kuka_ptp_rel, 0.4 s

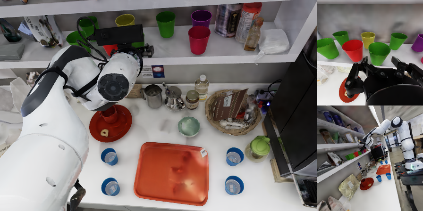R joints -8 1 13 -115 64 182 116, 730 -21 549, 91 6 -41, 7 -100 1, 87. Camera 138 -199 1029, 56 12 -82, 7 -99 -11

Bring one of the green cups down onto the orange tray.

PTP_REL {A1 -0.14, A2 1.98, A3 0.12, A4 1.69, A5 -2.28, A6 0.27, A7 1.88}
GRIP(87.5)
